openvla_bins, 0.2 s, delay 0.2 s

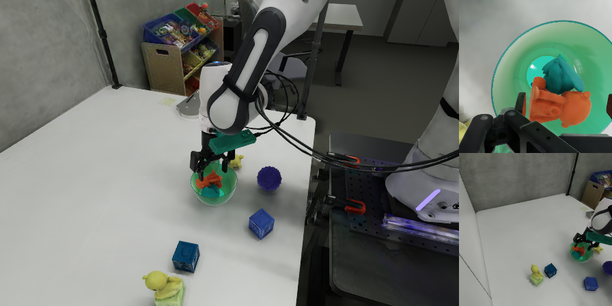R -53 72 785, -7 85 52, -81 26 -52, 85. Camera 663, 0 -76 -65

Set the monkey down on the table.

127 133 130 128 128 128 248
